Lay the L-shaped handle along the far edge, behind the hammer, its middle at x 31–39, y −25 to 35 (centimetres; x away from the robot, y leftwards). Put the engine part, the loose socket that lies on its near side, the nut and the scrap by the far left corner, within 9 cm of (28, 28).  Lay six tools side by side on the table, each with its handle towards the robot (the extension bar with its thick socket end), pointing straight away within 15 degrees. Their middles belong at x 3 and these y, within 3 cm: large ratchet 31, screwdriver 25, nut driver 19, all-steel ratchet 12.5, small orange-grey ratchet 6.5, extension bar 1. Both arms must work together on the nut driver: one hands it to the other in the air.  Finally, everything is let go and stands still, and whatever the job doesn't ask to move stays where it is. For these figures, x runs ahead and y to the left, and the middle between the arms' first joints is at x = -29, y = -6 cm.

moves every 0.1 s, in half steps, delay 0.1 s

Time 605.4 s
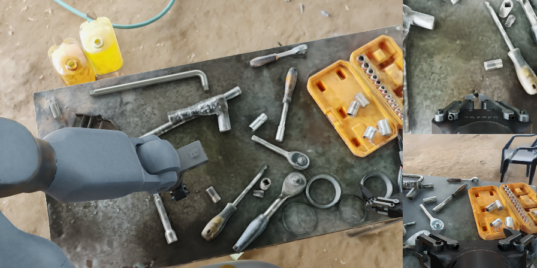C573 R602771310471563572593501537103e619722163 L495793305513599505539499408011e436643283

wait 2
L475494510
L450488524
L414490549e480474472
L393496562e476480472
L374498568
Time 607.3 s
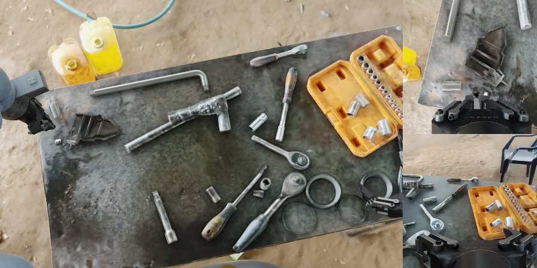C573 R602771310471563572593501537103e619722163 L414799344514599504539499408011e417660276

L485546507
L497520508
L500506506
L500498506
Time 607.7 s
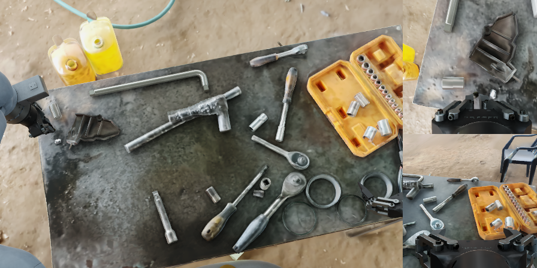C573 R602771310471563572593501537103e619722163 L412805344513599504539499408011e418666278

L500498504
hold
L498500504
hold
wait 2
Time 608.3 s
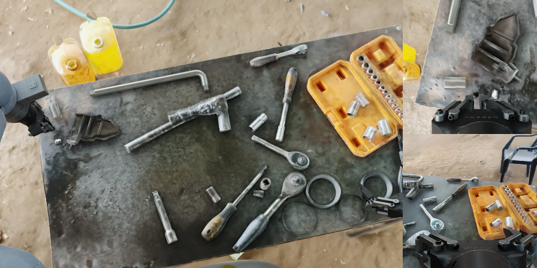C573 R602771310471563572593501537103e619722163 L412805345513599505539499408011e418666278

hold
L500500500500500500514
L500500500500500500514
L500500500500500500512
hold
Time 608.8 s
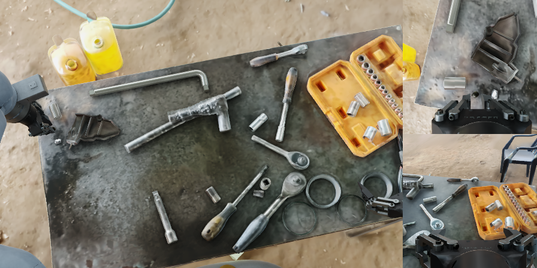C573 R602771310471563572593501537103e619722163 L412805345513599505539499408023e418666278

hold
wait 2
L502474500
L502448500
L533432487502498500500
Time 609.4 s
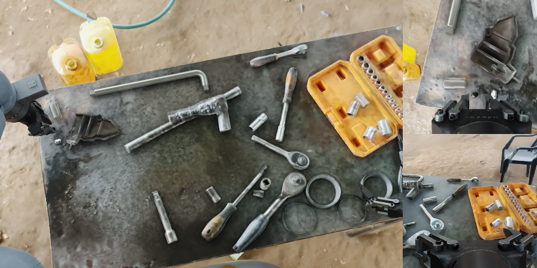C573 R602771310471563572593501537103e619722163 L413800346513599505540499408024e417662276

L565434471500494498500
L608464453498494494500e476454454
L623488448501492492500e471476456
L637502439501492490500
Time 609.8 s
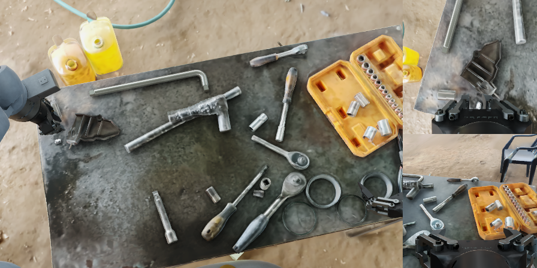C573 R602771310471563572593501537103e619722163 L429792339514599508546500411024e414653270

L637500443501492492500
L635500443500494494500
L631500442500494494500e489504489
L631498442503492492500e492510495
